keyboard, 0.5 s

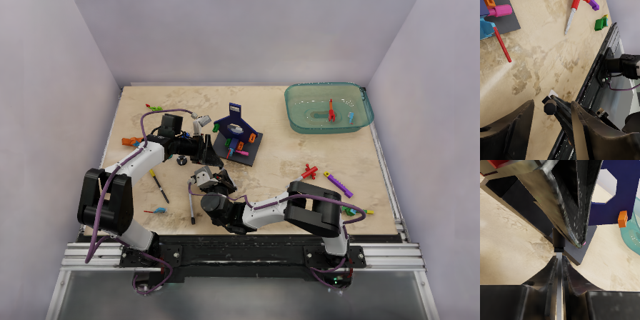R -56 834 413, -12 13 98, 83 -53 17, 6. L -74 812 442, 88 46 12, 46 -75 -47, 43. Camera 954, 0 87 48, 100 0 0

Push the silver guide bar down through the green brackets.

R> x6 L> x5
